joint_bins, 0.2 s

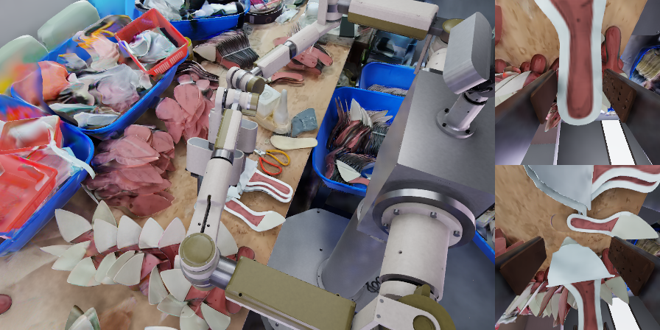R joints -5 80 -80 -85 -73 -19, 481 -11 181, -7 30 -95, -100 3 8, 71. L joints 0 89 -76 -85 115 14, 464 156 240, -3 42 -91, -100 -3 2, 52. Camera 175 547 1073, 24 -53 -81, -91 -41 0

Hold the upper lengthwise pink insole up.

128 128 128 128 128 128 216 128 128 128 128 128 128 78
